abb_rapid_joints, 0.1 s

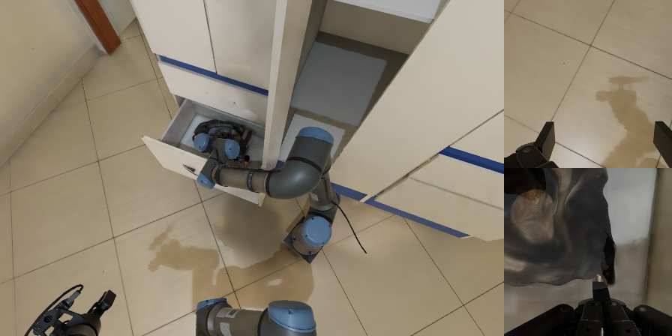R joints -73 -111 -103 -80 71 79, 511 -373 124, -27 -42 -86, -78 -43 45, 1. L joints -45 -53 -111 -84 71 40, 372 371 475, 49 2 -87, 2 -100 -1, 88. Camera 81 4 1301, 27 -30 -91, -74 -67 0
T_ROB_R: MoveAbsJ [-72.7,-111.4,-102.9,-79.5,71.1,78.5], vmax, fine, tool0;
T_ROB_R: g_MoveTo 0.8;
T_ROB_L: MoveAbsJ [-44.7,-53.0,-110.9,-83.6,70.7,39.7], vmax, fine, tool0;
T_ROB_L: g_MoveTo 87.6;

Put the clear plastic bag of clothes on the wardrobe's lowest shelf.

T_ROB_R: MoveAbsJ [-72.4,-112.6,-100.4,-83.1,70.0,80.0], vmax, fine, tool0;
T_ROB_R: g_MoveTo 40.8;
